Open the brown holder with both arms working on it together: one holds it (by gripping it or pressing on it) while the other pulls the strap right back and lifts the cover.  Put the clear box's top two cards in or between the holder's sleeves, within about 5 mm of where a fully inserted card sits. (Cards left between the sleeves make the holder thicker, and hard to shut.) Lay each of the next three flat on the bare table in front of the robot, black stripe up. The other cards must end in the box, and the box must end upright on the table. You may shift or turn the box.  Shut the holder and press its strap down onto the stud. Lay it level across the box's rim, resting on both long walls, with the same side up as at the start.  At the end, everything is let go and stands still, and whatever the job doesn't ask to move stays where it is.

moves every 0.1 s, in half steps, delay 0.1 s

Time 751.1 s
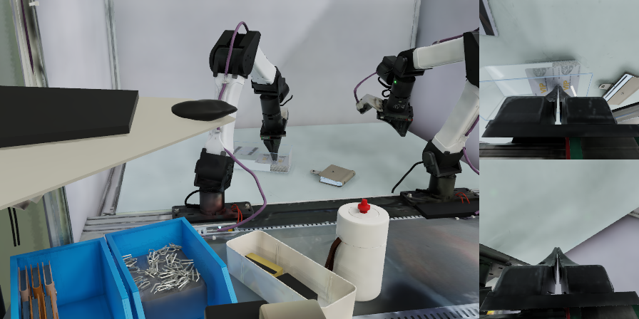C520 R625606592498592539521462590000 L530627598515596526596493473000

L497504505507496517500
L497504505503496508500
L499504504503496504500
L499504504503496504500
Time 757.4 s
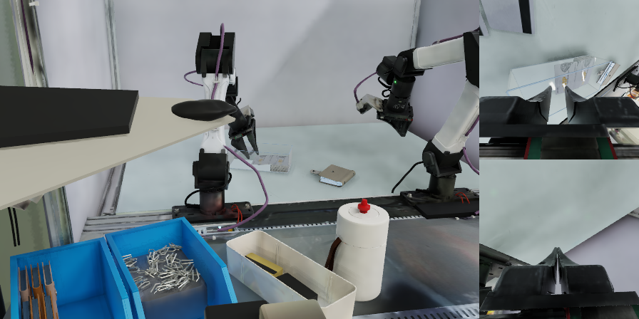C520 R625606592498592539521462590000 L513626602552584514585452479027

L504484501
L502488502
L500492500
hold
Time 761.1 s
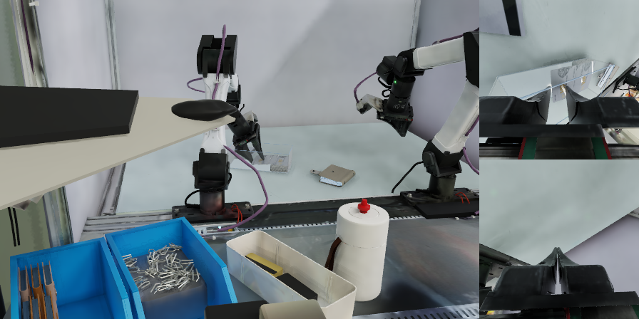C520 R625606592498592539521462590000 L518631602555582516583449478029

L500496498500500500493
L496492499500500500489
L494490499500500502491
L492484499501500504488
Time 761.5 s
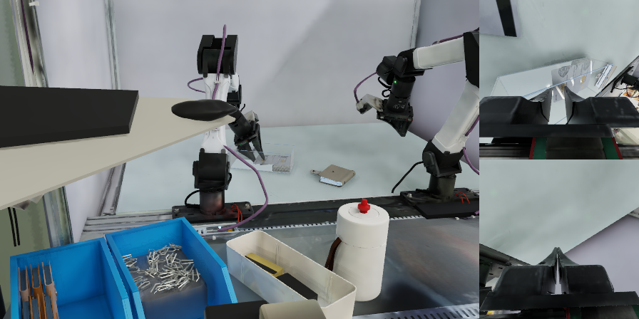C520 R625606592498592539521462590000 L519630602557581516582447479022

L488480502501500506491
L488474500501500506489
L488470500501500508491
L490464499503500508491
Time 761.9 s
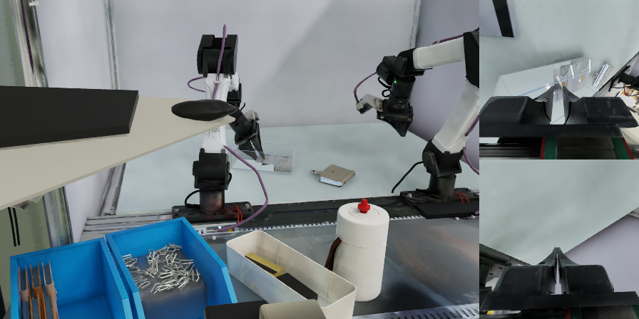C520 R625606592498592539521462590000 L519629602558580515581446479016

L493458497503500508492
L497456496503500508488
L503454495503500508489
L509456495503500508492
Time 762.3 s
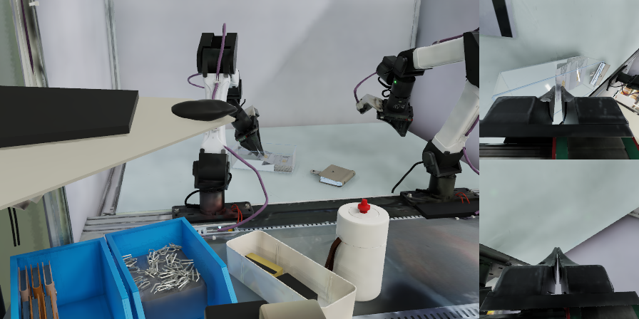C520 R625606592498592539521462590000 L520625602558580515581445479008

L511458492503500508494
L509456493501498508500
L503452493501498510500
L497462494501498510500
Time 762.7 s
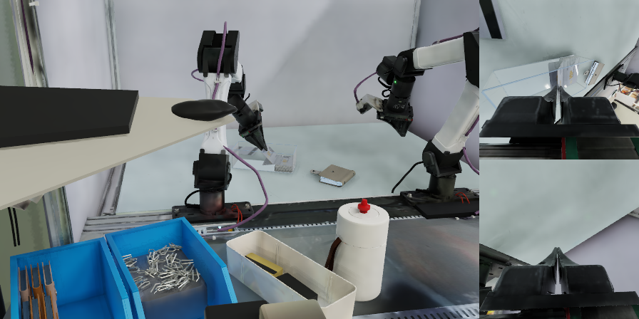C520 R625606592498592539521462590000 L523621601559580515581445478002

L490470497503498510500
L486474498503496510500
L486474500503496508500
L486474500503496508500
L486474500503498508500
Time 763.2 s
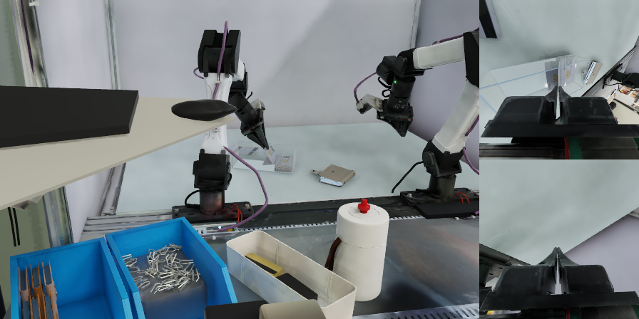C520 R625606592498592539521462590000 L524620601558580514581446478001

L488476500503498508500
L492478501505500503500
L494488501
hold
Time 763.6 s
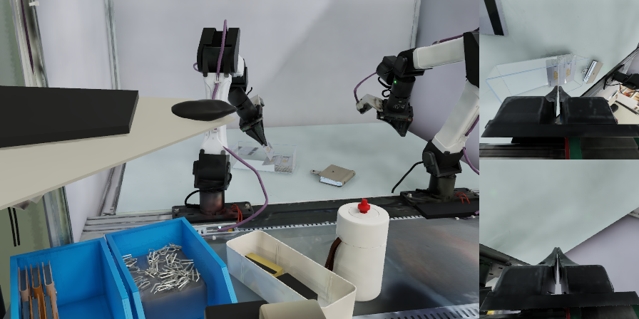C520 R625606592498592539521462590000 L522616600555582515583449479000

hold
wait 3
L502504502
L502504502
hold
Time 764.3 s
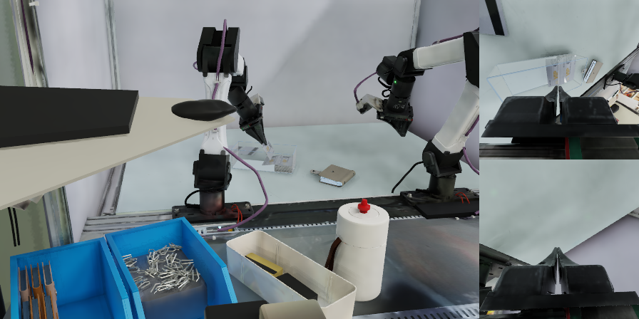C520 R625606592498592539521462590000 L522616600555582516583449478000

hold
hold
L502478502501500504500
L500452502501500508500
L494428503504498516500
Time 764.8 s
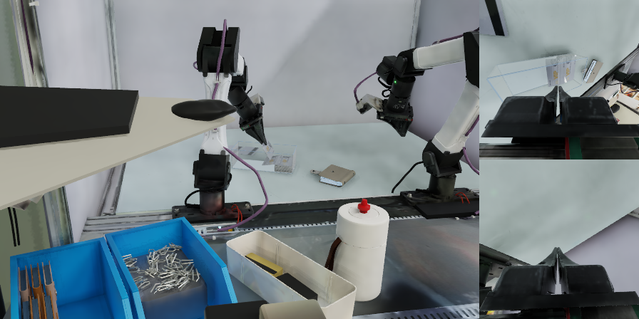C520 R625606592498592539521462590000 L522615600555582516583449478000

L488416502505498521500
L490436518507498533500
L491458534508500543500
L492488544506500552500
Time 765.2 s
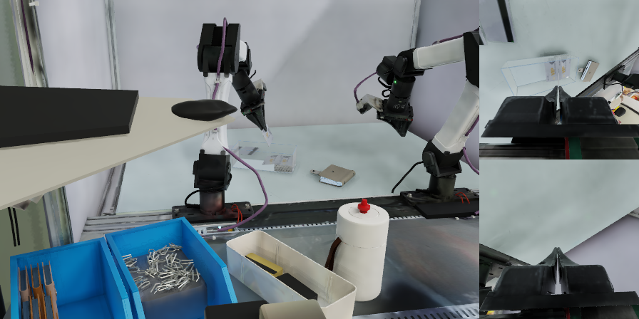C520 R625606592498592539521462590000 L522603604548586520587457475001

L489518548501498559500
L481538547497496561500
L477534550499494563500
L475524552505494562500
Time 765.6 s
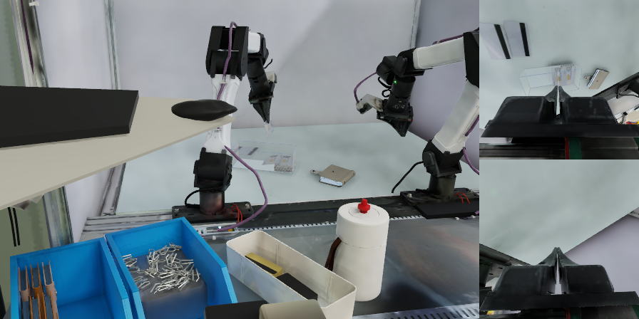C520 R625606592498592539521462590000 L524602614528593524593479471001

L476518554509496563500
L475526550509496563500
L473534548509498563500
L472546543509498563500
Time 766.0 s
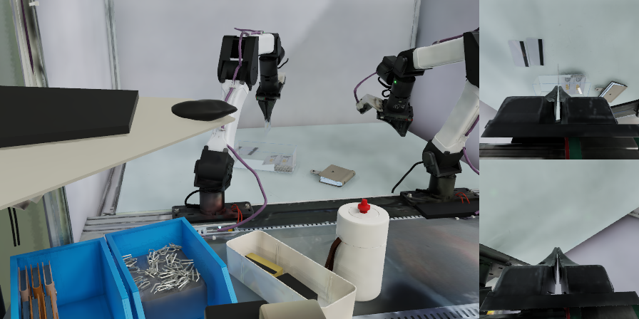C520 R625606592498592539521462590000 L525603623506595530595504469001

L469554537511498563500
L470554529513498561500
L472546526516498554500
L476538528517498548500
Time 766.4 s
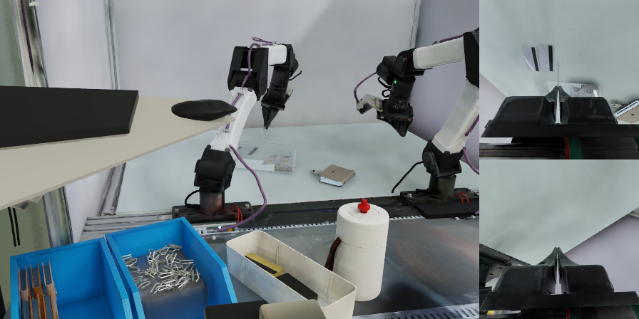C520 R625606592498592539521462590000 L524610628483593534590528468001

L477528526515496536500
L479532521513496532500
L480534517510496529500
L484534516510496529500
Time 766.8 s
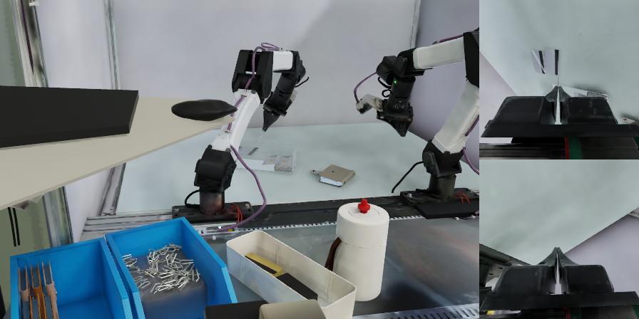C520 R625606592498592539521462590000 L523613631472588539586541469001

L486536514510498527500
L488538514510498527500
L486538512510498527500
L488530514510498525500
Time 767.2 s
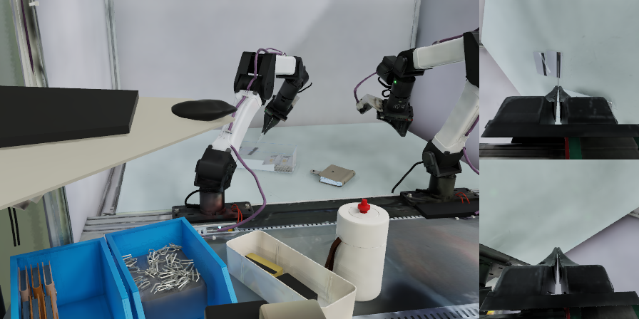C520 R625606592498592539521462590000 L523615632466584542582548470001

L487526510509498521500
L487522506507496517500
L486518504504496516500
L486512504504496514500
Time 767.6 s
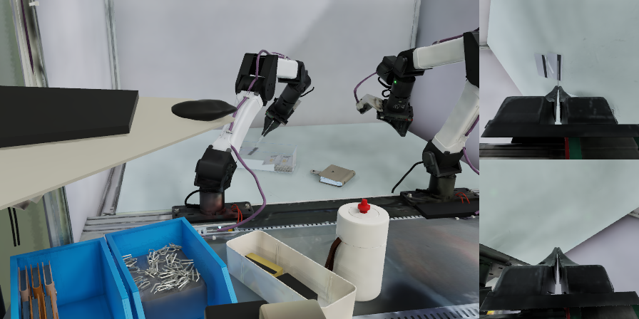C520 R625606592498592539521462590000 L523617633462582544580552471001

L488512504504496512500
L490512503503496510500
L494508501503498508500
L496506501
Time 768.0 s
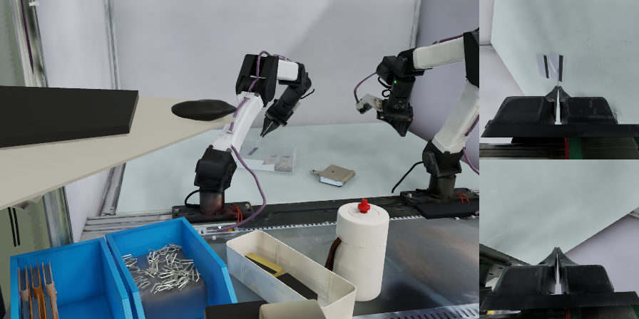C520 R625606592498592539521462590000 L521618633459580545578556472001

L498504498
hold
hold
hold
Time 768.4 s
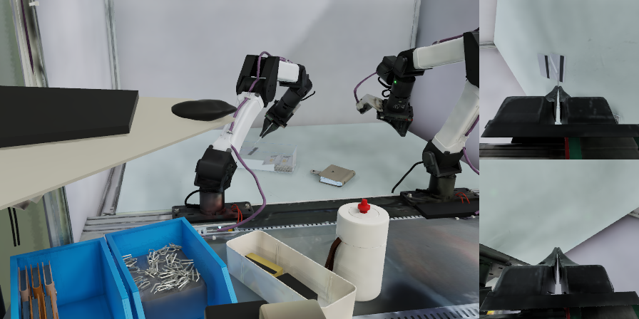C520 R625606592498592539521462590000 L521619633457578545577558472001

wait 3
L512514496500498498508
L523528493
L535540489
L544548485
L544550485
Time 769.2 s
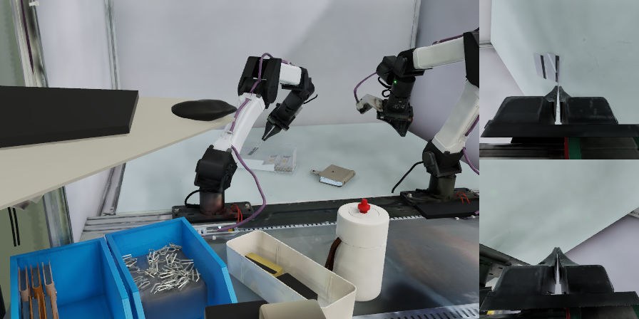C520 R625606592498592539521462590000 L524622632457579545577558472001

L541548488
L531542491
L533550493501498494500
L531548493499498490500
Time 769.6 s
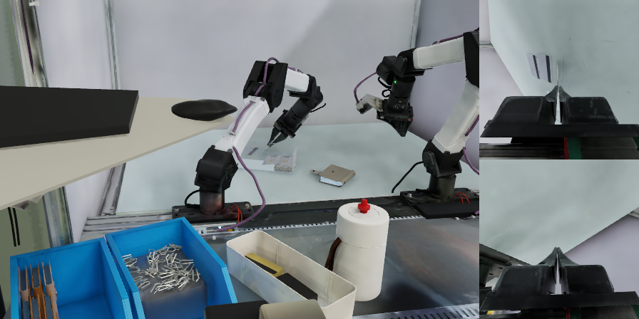C520 R625606592498592539521462590000 L528626631454576546574562473001

L527546494496498488500
L521540495496498486514
L518536495494498487510
L521530493494500489510
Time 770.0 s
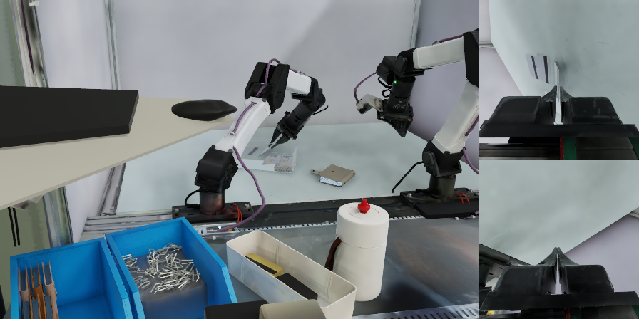C520 R625606592498592539521462590000 L529628630454575547574562474008

L523512493495500491500
L535490491497500492500
L545472487497500492500
L539472488497500494500
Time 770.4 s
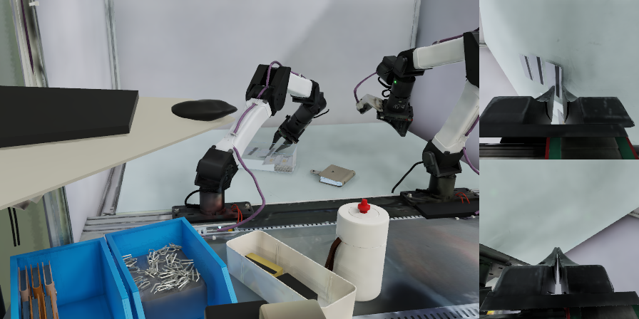C520 R625606592498592539521462590000 L532630630455577546576560474014

L522478485495500495500
L506490483492500497500
L498498486492498499500
L499496490493498497500
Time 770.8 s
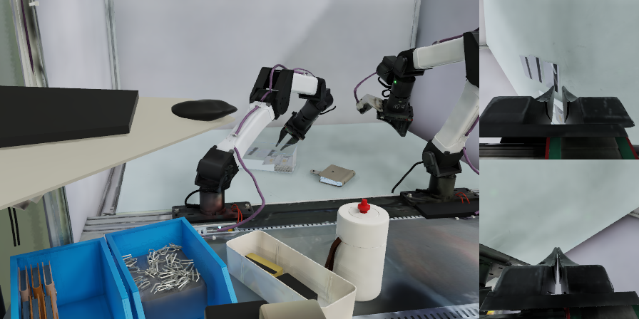C520 R625606592498592539521462590000 L536628630456577547576559474014

L499496492495498497500
L501496496
L504496497
L504494499
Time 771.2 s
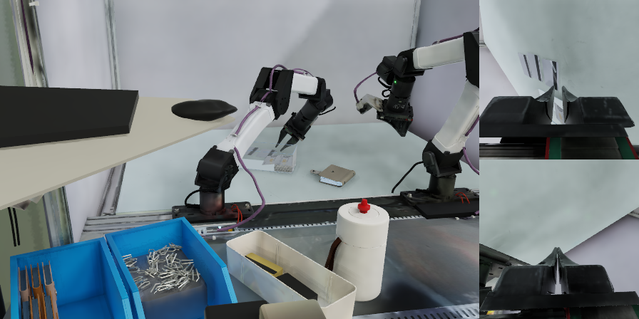C520 R625606592498592539521462590000 L536628628456578545576559473014

hold
hold
hold
hold
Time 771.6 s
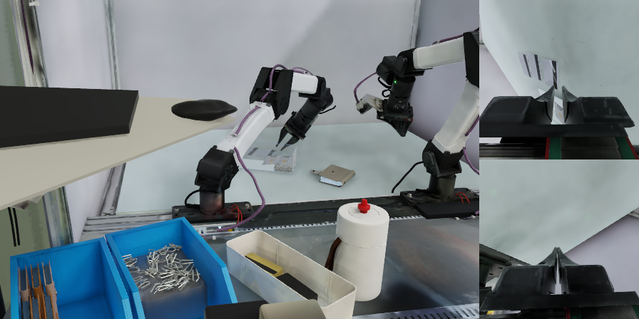C520 R625606592498592539521462590000 L536627628457578545577558473014

L512482484494500487495
L522464469488498473495
L531444453482496462495
L539420446481494454500
L544404439482492448500
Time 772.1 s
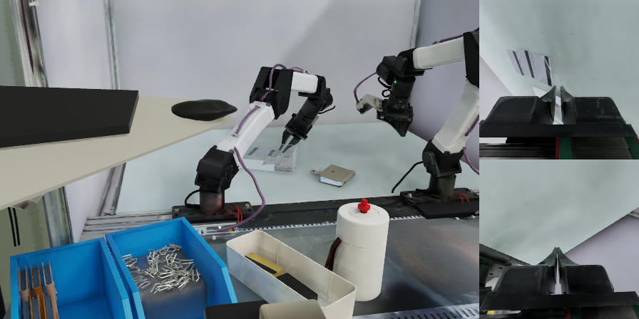C520 R625606592498592539521462590000 L539628624463585537582549469006

L547400434484492446500
L545418425482492446495
L540442415478492449495
L541470407477494451500
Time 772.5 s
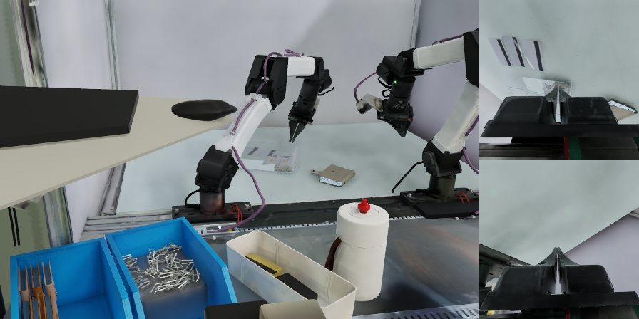C520 R625606592498592539521462590000 L545617615483594529592526470000

L549482410481494452500
L554494415490496461500
L557498423500496472500
L554498440507500479500
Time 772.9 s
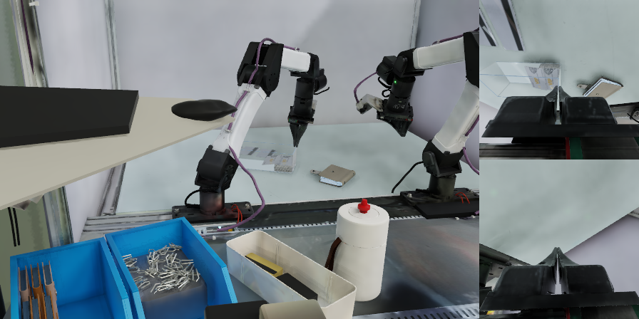C520 R625606592498592539521462590000 L547618600496599515596508472000

L527516466510500482500
L491534491510500484500
L481526507508498487500
L471508522510498488500
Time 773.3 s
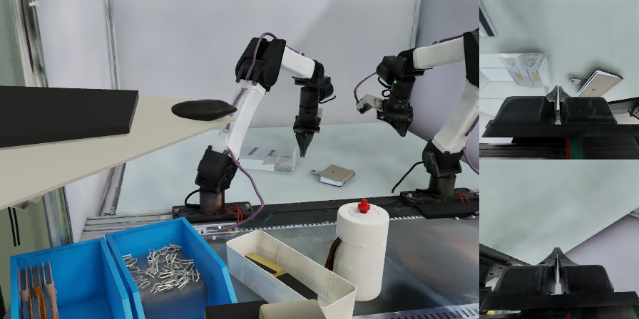C520 R625606592498592539521462590000 L549624591499599514596505471000

L474486532512500488500
L466480527510504488500
L455478523509506491500
L462482518509506495500
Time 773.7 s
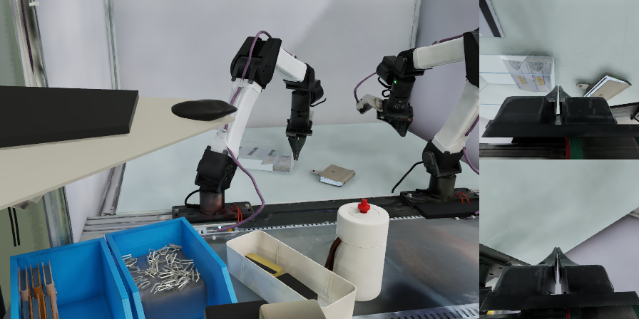C520 R625606592498592539521462590000 L545626593502599515597502475000

L462484516507508495500
L468486513508508497500
L466486513508508497500
L471486510508506497500
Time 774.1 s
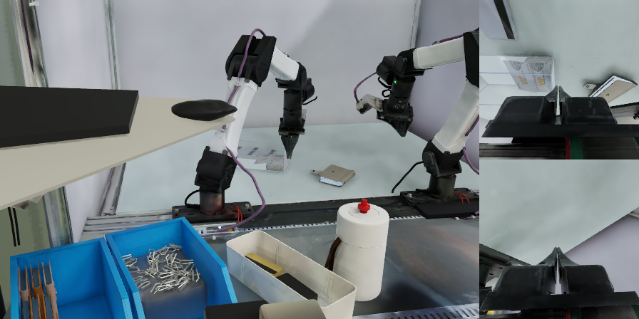C520 R625606592498592539521462590000 L540625595503599515597501475000

L473484510508506497500
L477484509508508497500
L475484510508508497500
L473486510508506497500
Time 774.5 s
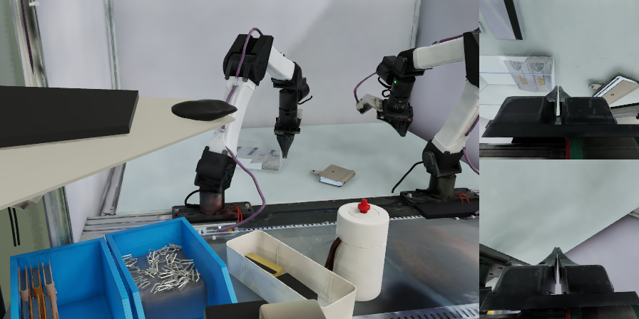C520 R625606592498592539521462590000 L537625596503599515597501475000

L473486510508506497500
L475486508508506497500
L481486507506506497500
L486486504506506497500
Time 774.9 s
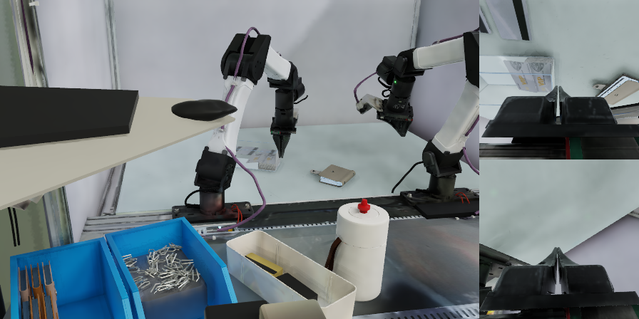C520 R625606592498592539521462590000 L534625597503599515597501474000

L490486503506506497500
L492486503508506497500
L492486503508506497500
L492486503508506497500
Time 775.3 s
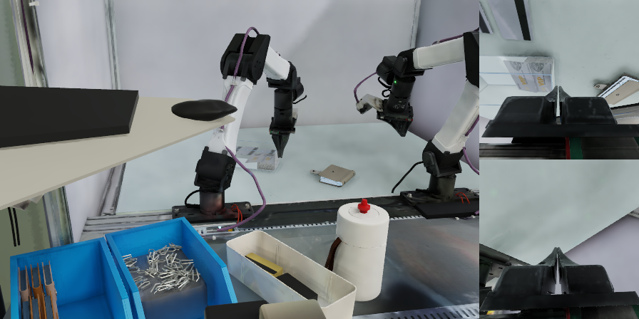C520 R625606592498592539521462590000 L534625597504599516597500474000

L494486503506504497500
L497490505
L499496504
hold
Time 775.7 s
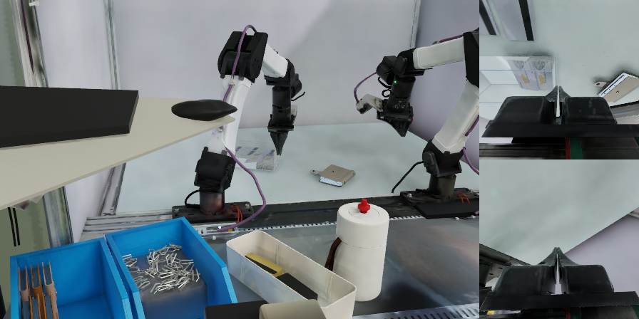C520 R625606592498592539521462590000 L533623598505598518596500472000

hold
L500504500
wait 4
R474506486496486499500 L517502493498500498500
R449510469493472497500 L537500489497502496500
R444512466492470497500 L540500486497502494500
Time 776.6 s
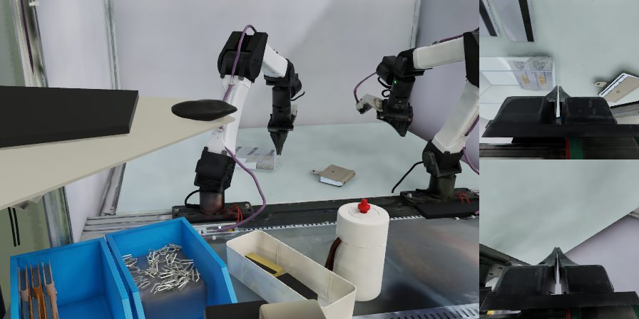C520 R624606592497592539519462591000 L533623598506598518596500472000

R441518454489466496500 L550500483492508485514
R446522447487466496500 L559502477486512474506
R454522450487472496500 L558502479486512472505
R448524447487468494500 L561504477485516466500
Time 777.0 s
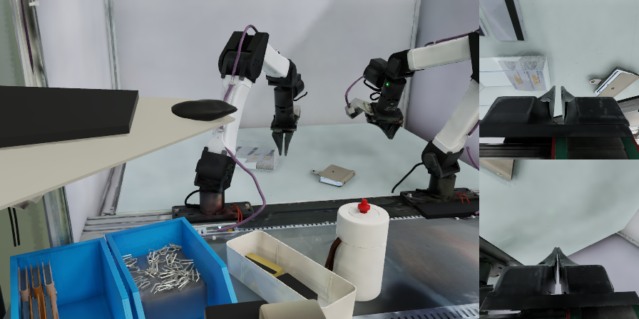C520 R613607587491593535500465594000 L537623596511598516595494469006

R445524445487468494500 L563506475482520462507
R455526452487472494500 L557508473483518466507
R448530447485470492500 L558510467481520464512
R448532449484470490500 L560512465480522462507
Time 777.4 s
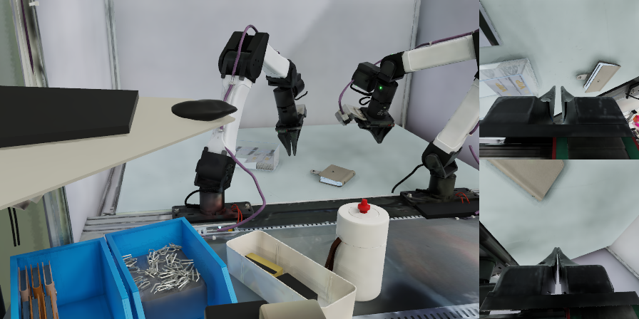C520 R603609581486594530481467593000 L544622593527596509591478464010

R453528454487472492500 L554514468481520466506
R444526452487468492500 L556514468481522464508
R439522456489468494500 L558516465478522461508
R442518464491472495500 L550518468479520465505
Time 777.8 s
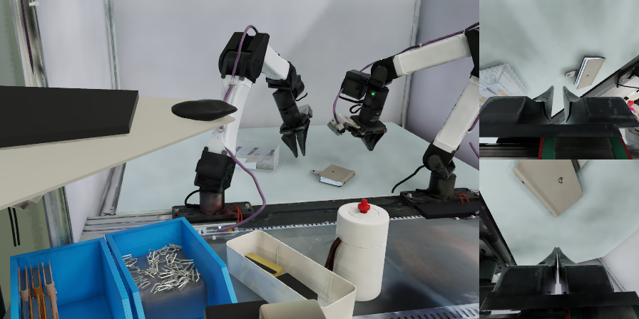C520 R596613574486597522464474590000 L550622590541591501583463459020

R430514464492468497500 L542532472476520463508
R421508469492466499500 L535540477476522461507
R426504475494468501500 L529542480479520465506
R417512474492462499500 L524532482484516474500
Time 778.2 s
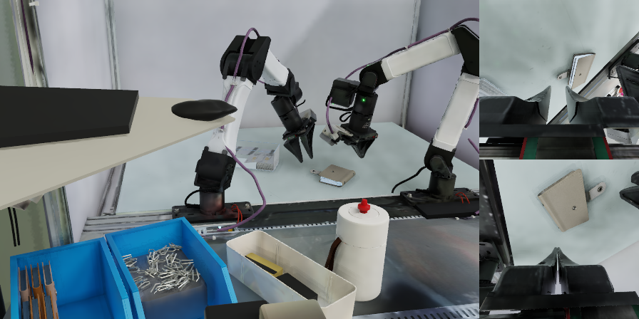C520 R587617568488598515449480584000 L555625587553584490574448456030

R422514477492462499500 L522516483489512481500
R424514481493464497500 L520504487492508485500
R429514486494472501500 L518504487492506489500
R443512494496480501500 L514506488493506491500
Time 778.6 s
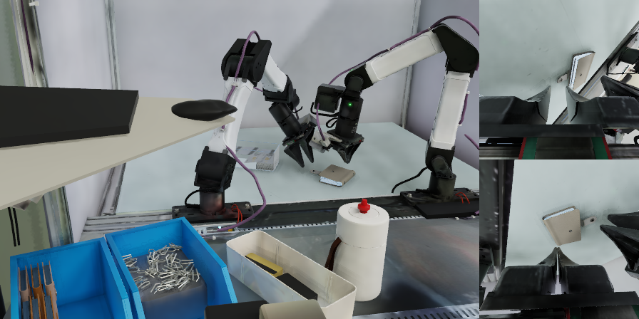C520 R577620565489599510436485575000 L556628587558580486569443455030

R449510499496486503500 L514506488493506493500
R456508500498490502500 L510508488493504493500
R462506500498490502500 L509506491493502497500
R465504499498492502500 L505502495
